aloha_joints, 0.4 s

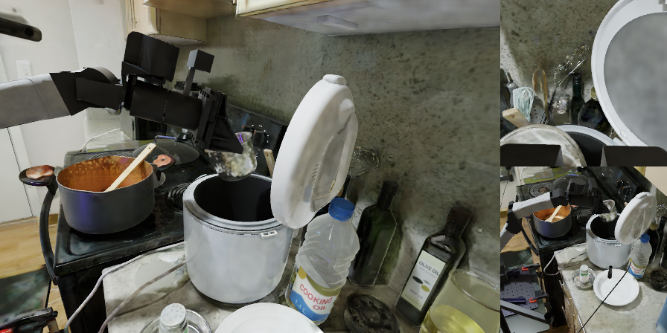R joints -15 130 146 -30 0 0, 615 -159 283, 94 -25 -24, -25 -97 1, 4. Camera 371 -536 433, 55 74 -38, 82 -56 10
[-0.253, 2.266, 2.545, -0.517, 0.002, -0.006, 0.05]

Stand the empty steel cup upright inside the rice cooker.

[-0.242, 2.428, 2.601, -0.537, 0.001, -0.056, 0.00]
